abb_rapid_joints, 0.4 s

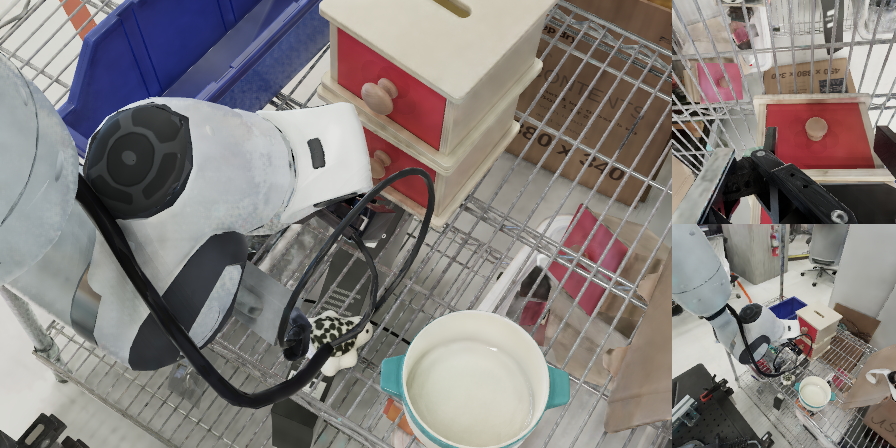R joints 18 40 -8 -125 10 198 3, 668 75 101, 56 -1 -83, 2 100 0, 76. Camera 275 -207 910, 39 28 -88, 59 -81 0
MoveAbsJ [17.6,40.0,-7.8,-124.9,10.2,198.1,3.1], vmax, fine, tool0;
g_MoveTo 76.3;

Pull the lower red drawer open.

MoveAbsJ [15.7,51.0,-7.0,-111.8,9.2,196.4,3.8], vmax, fine, tool0;
g_MoveTo 56.3;
